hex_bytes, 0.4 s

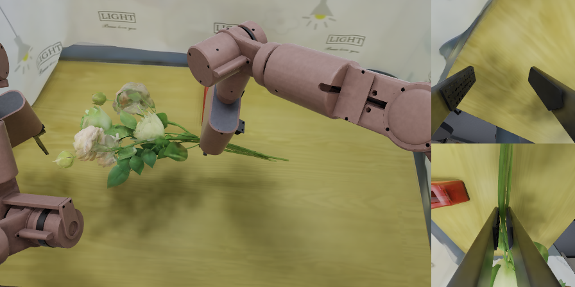R -20 772 415, -22 98 2, -11 0 -99, 9. L -420 816 394, -1 100 1, 81 0 59, 82. Camera 903, 0 88 47, 100 0 0

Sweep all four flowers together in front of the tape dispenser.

7DD7F28D4800800800FFF800800800800800800032
